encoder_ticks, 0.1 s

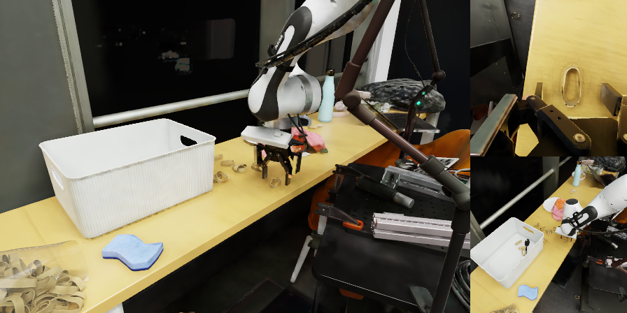R joints 46 43 -39 -126 57 150 59, 514 5 16, 0 0 -100, 99 -11 0, 73. Camera 231 794 430, 44 -82 -38, -88 -47 0
2570,2539,1601,611,2693,3751,2717,73

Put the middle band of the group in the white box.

2574,2535,1598,607,2692,3751,2719,33
